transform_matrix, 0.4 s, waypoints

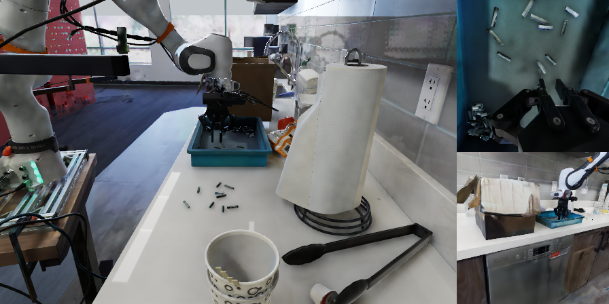R 582 -31 25, -4 -1 -100, -99 11 4, 26. Camera 383 -968 380, 23 89 -39, 97 -25 0
matrix: -0.112 -0.993 -0.043 0.582 -0.994 0.113 -0.012 -0.031 0.017 0.041 -0.999 0.025; gripper: 0.026

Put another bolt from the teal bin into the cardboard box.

matrix: -0.098 -0.995 -0.009 0.597 -0.995 0.098 -0.002 -0.029 0.003 0.009 -1.000 0.015
